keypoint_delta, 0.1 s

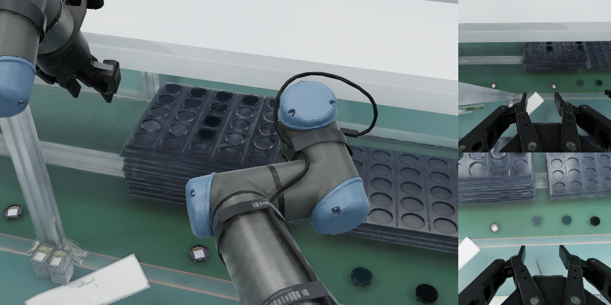R 123 747 670, 7 97 25, 96 0 -27, 62. L -216 529 734, 12 89 45, 97 -1 -24, 51. Camera 1000, 0 67 75, 100 0 0

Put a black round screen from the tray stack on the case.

R511488495504499501495500503 L500500500504500499496500501
